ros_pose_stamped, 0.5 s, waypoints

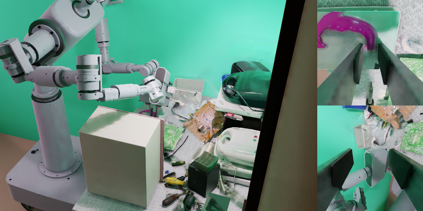R 458 41 265, 0 77 -64, 0 -64 -77, 60. L 358 122 33, 0 -1 -100, 100 1 0, 23. Camera 944 -1404 1293, -28 76 -59, 94 35 0
right_pose: {position: {x: 0.4576, y: 0.0414, z: 0.2652}, orientation: {x: -0.906, y: 0.001, z: -0.001, w: 0.423}}
right_gripper: {position: 0.0602}
left_pose: {position: {x: 0.3583, y: 0.1218, z: 0.0328}, orientation: {x: 0.703, y: 0.711, z: -0.003, w: 0.006}}
left_gripper: {position: 0.0235}

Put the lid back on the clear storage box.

right_pose: {position: {x: 0.4600, y: 0.0402, z: 0.2666}, orientation: {x: -0.906, y: 0.001, z: -0.003, w: 0.423}}
left_pose: {position: {x: 0.3583, y: 0.1218, z: 0.0328}, orientation: {x: 0.704, y: 0.710, z: -0.004, w: 0.004}}
left_gripper: {position: 0.0167}
